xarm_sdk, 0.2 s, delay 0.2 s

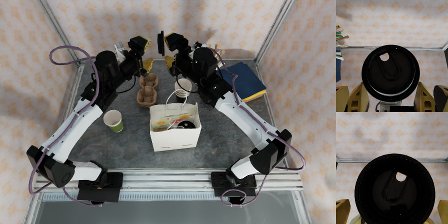R 378 -3 453, 77 64 -2, -1 -1 -100, 86. L 367 54 457, 77 -64 -1, 1 0 100, 82. Camera -176 -15 970, 49 1 -87, 0 -100 -1
right.set_servo_cartesian([378.1, -3.2, 453.1, -91.0, -0.1, -50.4])
right.set_gripper_position(789)
left.set_servo_cartesian([366.6, 53.7, 456.7, 90.5, 0.1, 50.3])
left.set_gripper_position(755)

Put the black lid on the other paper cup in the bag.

right.set_servo_cartesian([378.1, -3.2, 452.6, -91.0, -0.1, -50.4])
right.set_gripper_position(753)
left.set_servo_cartesian([388.9, 39.6, 452.0, 90.5, 0.7, 51.6])
